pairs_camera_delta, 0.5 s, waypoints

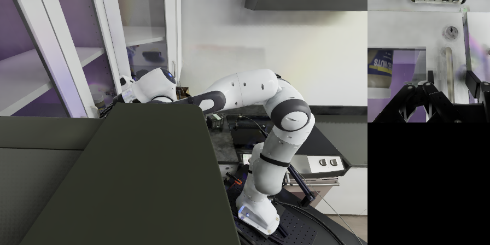R -338 -12 704, -84 42 34, -3 59 -81, 50. Camera 989, 0 -81 -59

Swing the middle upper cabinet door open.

position x=+3 y=+1 z=+0 rotation rx=+0.1 ry=+0.1 rz=-0.3 grip=-1
